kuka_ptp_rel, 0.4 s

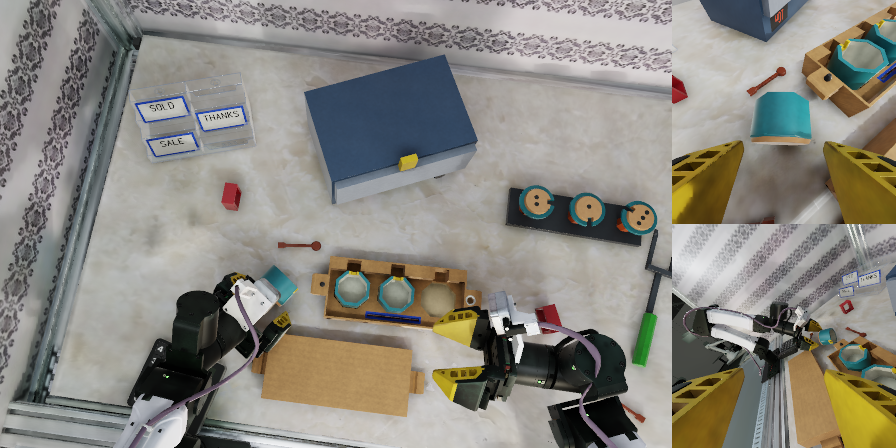R joints 22 73 26 38 -68 33, 213 -56 212, 2 100 -7, 76 -6 -65, 77. L joints -7 66 15 5 21 21, 265 216 43, 61 -42 -68, -58 -82 -2, 76. Camera 188 83 946, 24 3 -97, 13 -99 0

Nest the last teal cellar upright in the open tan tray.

R: GRIP(77.7)
L: PTP_REL {A1 -0.86, A2 5.30, A3 2.60, A4 0.40, A5 -0.09, A6 -0.15}
L: GRIP(75.0)
